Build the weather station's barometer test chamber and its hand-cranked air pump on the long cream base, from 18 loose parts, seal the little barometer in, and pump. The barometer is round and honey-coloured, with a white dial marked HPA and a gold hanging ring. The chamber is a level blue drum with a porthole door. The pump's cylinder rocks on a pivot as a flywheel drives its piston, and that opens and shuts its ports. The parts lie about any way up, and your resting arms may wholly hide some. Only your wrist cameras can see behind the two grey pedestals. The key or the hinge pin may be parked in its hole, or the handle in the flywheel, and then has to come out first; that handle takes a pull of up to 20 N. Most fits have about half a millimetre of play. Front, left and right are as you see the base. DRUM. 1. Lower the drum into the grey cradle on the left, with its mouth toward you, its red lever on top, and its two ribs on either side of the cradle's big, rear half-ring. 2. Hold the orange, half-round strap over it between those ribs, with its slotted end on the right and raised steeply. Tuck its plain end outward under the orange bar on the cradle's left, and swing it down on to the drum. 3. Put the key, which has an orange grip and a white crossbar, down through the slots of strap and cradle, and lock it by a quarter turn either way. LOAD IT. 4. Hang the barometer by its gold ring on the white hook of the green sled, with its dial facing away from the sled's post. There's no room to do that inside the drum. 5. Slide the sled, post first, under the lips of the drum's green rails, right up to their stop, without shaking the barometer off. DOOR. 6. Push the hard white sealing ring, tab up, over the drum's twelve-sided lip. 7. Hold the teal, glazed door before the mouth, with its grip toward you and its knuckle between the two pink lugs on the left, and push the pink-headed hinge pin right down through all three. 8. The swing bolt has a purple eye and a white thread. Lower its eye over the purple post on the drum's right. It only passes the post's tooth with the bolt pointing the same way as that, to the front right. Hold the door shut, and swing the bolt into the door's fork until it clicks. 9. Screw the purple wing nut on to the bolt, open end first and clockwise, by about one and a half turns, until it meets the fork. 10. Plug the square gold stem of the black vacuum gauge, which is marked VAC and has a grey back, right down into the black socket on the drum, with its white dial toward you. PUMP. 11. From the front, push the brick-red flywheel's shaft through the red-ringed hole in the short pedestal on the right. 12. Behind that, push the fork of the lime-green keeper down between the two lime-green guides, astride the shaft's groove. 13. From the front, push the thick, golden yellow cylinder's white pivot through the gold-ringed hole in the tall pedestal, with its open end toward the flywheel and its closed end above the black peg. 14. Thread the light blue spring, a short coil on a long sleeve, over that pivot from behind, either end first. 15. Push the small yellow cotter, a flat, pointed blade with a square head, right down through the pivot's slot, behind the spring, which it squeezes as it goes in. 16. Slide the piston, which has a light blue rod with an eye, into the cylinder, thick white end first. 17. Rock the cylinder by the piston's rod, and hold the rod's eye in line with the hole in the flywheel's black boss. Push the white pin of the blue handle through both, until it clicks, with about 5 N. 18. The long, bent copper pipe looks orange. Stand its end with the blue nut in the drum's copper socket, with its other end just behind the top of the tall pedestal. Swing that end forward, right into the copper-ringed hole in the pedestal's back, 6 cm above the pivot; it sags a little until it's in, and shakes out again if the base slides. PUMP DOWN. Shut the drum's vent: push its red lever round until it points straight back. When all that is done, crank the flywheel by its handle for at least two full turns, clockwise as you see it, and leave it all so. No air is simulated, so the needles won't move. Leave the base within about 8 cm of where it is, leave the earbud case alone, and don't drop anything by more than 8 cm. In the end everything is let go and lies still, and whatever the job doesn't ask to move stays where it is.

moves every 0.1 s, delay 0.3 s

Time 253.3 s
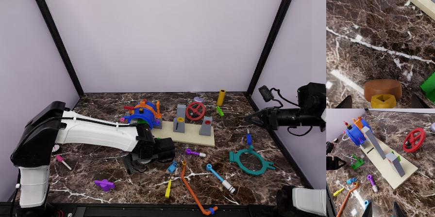C540 R574600360425547547565539565024 L468646343477587543585497552074

L495513509
L495512509
L497509509
L499507509
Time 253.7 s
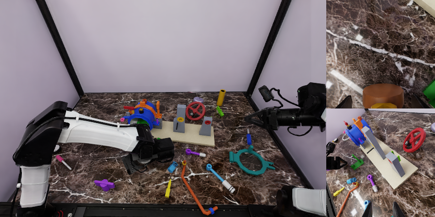C540 R574600360425547547565539565024 L467648344476587543585498553074

L500506508
L499506508
L499506508
L498506507
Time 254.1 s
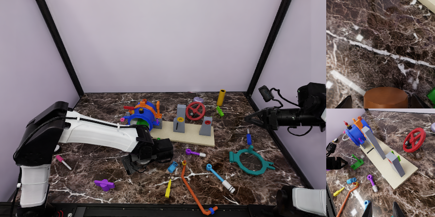C540 R574600360425547547565539565024 L467649345476587543585498553074

L499505504
L500502501
hold
hold
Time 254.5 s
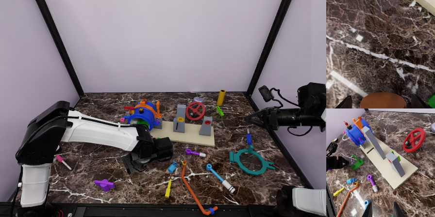C540 R574600360425547547565539565024 L466650346475587543585498553074

hold
L500499500500500500460
L500499500500500500460
L500499500500500500460
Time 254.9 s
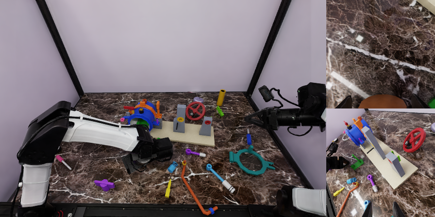C540 R574600360425547547565539565024 L467650347475587543585498552074

L501499500500500500460
L501499500500500500460
L501499500500500500460
hold
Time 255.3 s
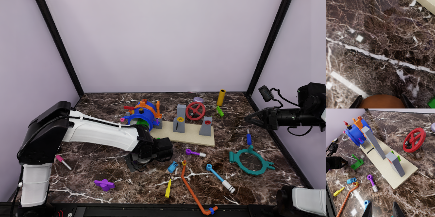C540 R574600360425547547565539565024 L467650347475587543585498552047

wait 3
L501487500
L501475500
L503459493496503498490
L505446486492507495490
L506441477488511492490
L507438470483515488490
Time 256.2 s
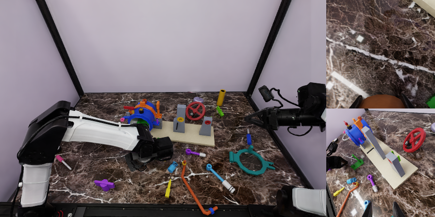C540 R574600360425547547565539565024 L467648347475587543585499552047

L509447471483519488490
L510458473483522489490
L515474483488525492490
L521484492492527492490
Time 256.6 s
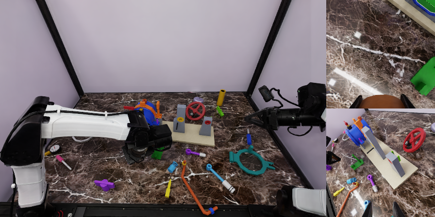C540 R574600360425547547565539565024 L469632343485592537590497543047

L527493503497529493490
L533497512502529492490
L535502521506528493490
L535507526508528494490
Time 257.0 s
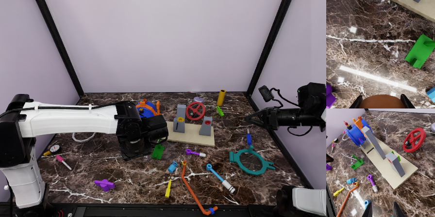C540 R574600360425547547565539565024 L472629340494595531598499522047

L532514530510527497490
L529520532512526500490
L522516525510519500490
L521512524511517499490
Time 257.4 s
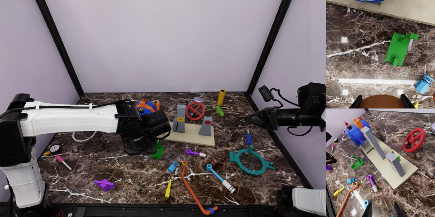C540 R574600360425547547565539565024 L480630346507593535600494496047

L519509522510514499490
L517509522510513499490
L514512518507509499490
L510513513505506498490
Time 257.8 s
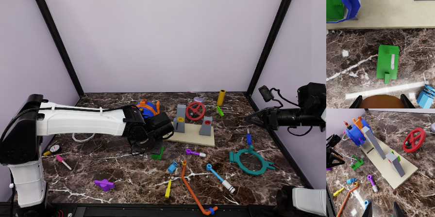C540 R574600360425547547565539565024 L485635352511590541597498477047

L508510510504503497490
L507509508503502496490
L507509508503501496490
L506509508502501496490
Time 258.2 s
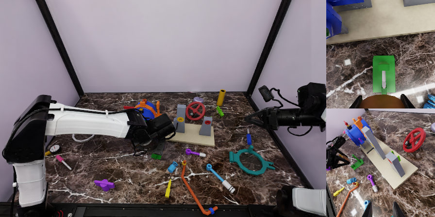C540 R574600360425547547565539565024 L487639355513589544595501470047

L506510508502501497490
L505507506501500497490
L505504505501500496490
L504502504501500496490
